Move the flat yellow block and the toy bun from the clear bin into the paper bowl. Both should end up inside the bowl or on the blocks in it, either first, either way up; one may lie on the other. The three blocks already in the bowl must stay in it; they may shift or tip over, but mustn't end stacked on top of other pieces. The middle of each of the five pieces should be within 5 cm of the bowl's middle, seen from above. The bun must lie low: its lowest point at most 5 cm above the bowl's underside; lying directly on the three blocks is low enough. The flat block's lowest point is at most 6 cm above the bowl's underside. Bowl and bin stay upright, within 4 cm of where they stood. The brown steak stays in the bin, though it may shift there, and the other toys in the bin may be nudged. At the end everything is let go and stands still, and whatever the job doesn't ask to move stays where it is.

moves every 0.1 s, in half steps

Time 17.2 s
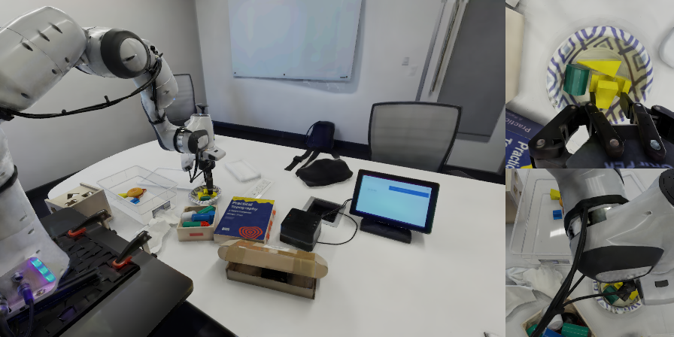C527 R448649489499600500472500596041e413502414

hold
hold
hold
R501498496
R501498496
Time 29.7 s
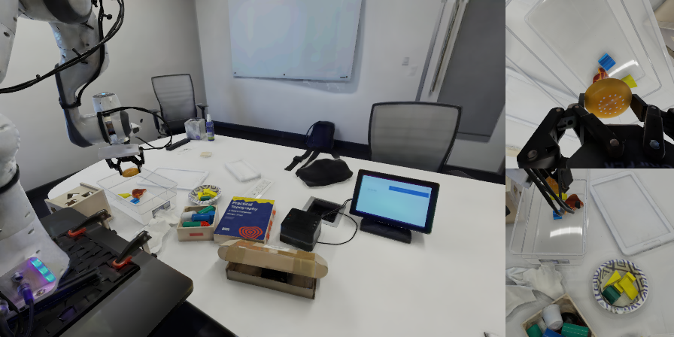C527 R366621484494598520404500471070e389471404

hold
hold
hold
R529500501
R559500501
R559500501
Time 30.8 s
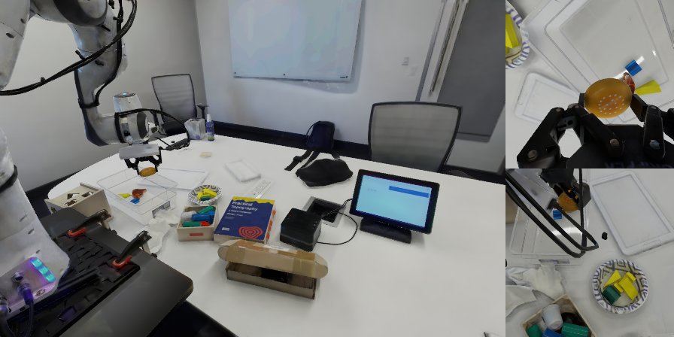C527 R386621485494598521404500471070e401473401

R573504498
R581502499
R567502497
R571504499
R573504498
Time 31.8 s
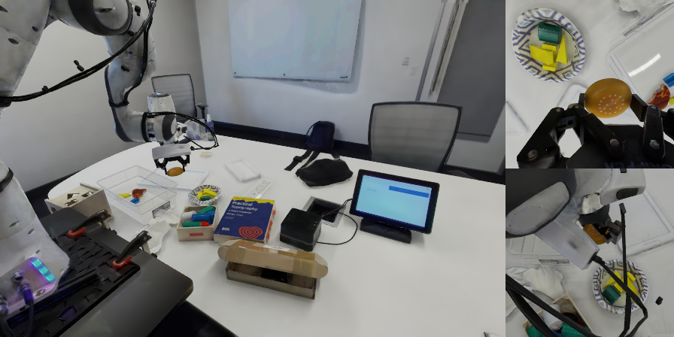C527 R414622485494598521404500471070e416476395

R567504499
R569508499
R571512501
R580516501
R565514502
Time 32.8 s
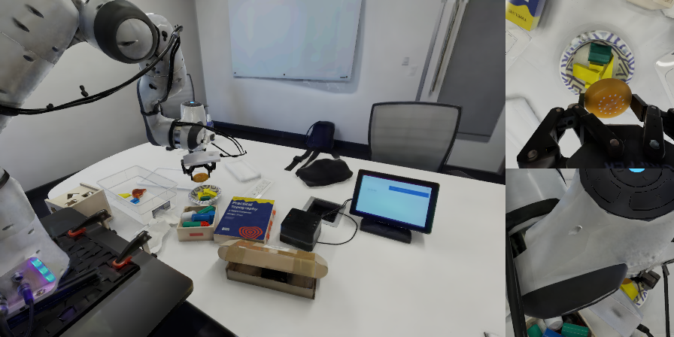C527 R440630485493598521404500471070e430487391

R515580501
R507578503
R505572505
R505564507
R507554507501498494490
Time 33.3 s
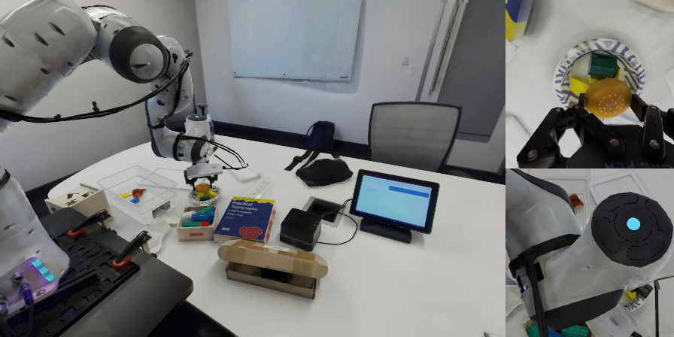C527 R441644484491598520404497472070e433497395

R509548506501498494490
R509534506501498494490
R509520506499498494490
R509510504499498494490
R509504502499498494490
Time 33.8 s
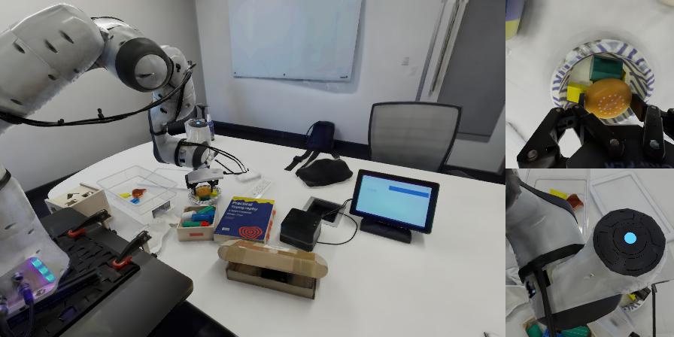C527 R441648485491598520404497473070e433502397

R508502500499498494519
R506502499499498494519
R504502497499498494519
R502502498499500496512
hold
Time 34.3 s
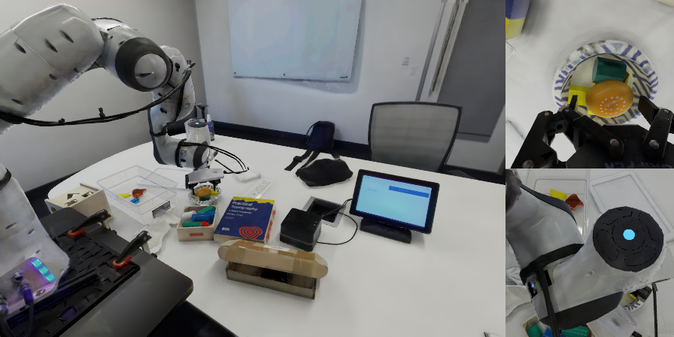C527 R442649485493598520404499471089e432502398

hold
R502496500
R502496498
R502496498
R500496498
R500496498
R500496498
R500476498
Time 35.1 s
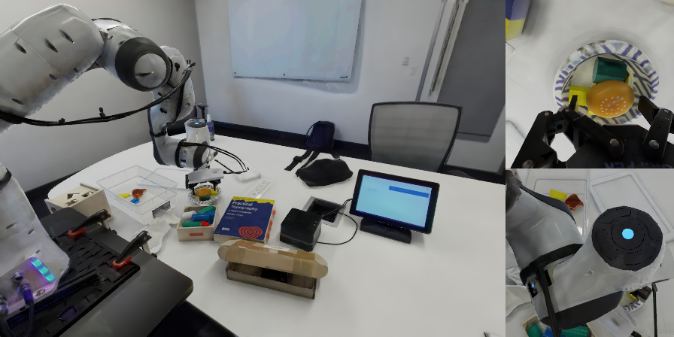C527 R442649486494598520404500471089e432501398

R500456498
R500418490
R496388480
R493366465
R493356452494500503500
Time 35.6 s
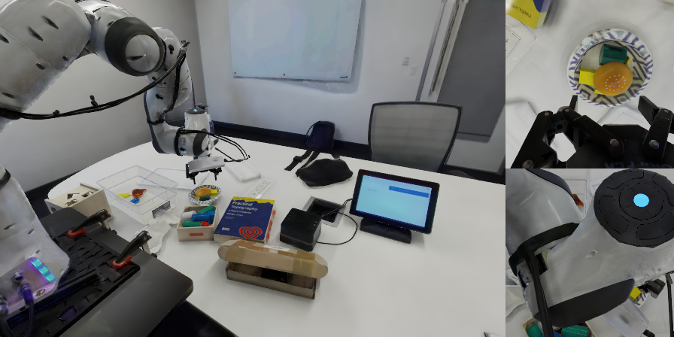C527 R445634488496597523404503472089e431493394

R491396451493500505500
R485438456493500505500
R481474465493498505500
R479496476495498507500
R480500481497498507500
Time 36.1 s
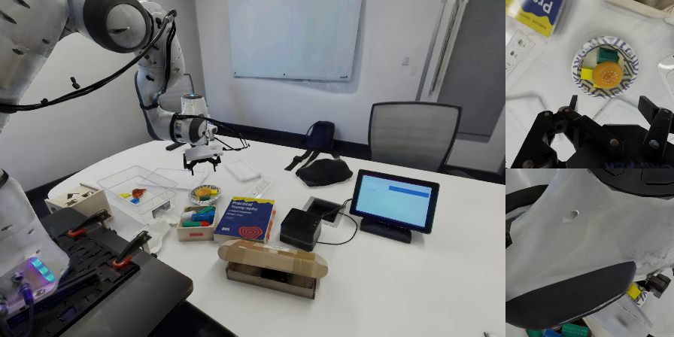C527 R445624483497598521404503473089e429483388

R483498487497498507500
R490496490499498504500
R495494493
R499494496
R500496498
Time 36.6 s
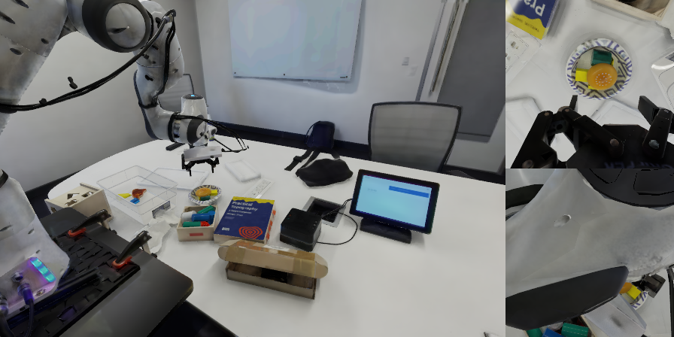C527 R443624482494598520404500472089e429482387

hold
hold
hold
hold
hold
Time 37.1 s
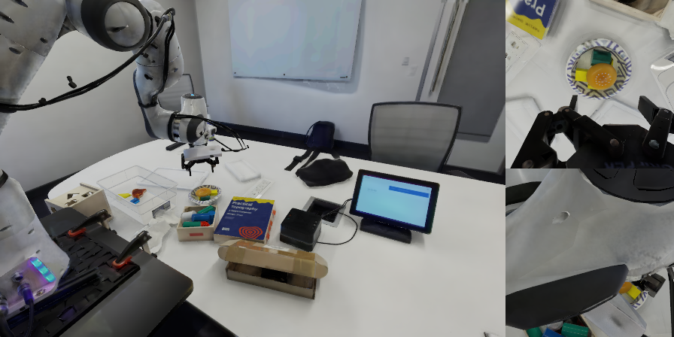C527 R443624482494598520404500472089e429482387

hold
hold
hold
hold
hold
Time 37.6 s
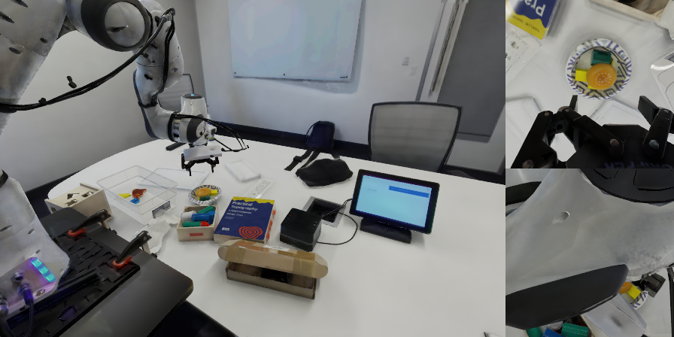C527 R443624482494598520404500472089e429482387

hold
hold
hold
hold
hold
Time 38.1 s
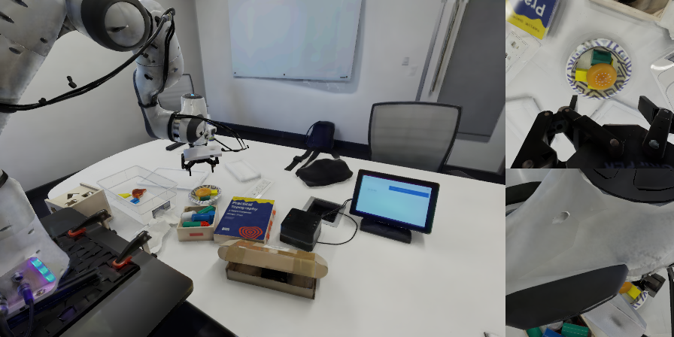C527 R443624482494598520404500472089e429482387

done
